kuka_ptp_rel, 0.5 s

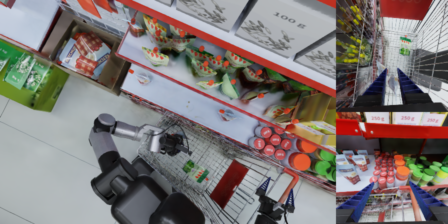R joints 4 -37 -30 -138 -59 57 -96, 437 -313 248, 93 26 -27, 28 -96 3, 103. L joints -18 51 -55 -114 38 43 102, 250 78 -118, 21 -51 -83, -94 -33 -3, 32. Camera 259 197 1534, 5 5 -100, 70 -71 0

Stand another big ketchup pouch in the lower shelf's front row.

L: PTP_REL {A1 6.79, A2 1.95, A3 6.37, A4 2.58, A5 -4.97, A6 -2.68, A7 -3.61}
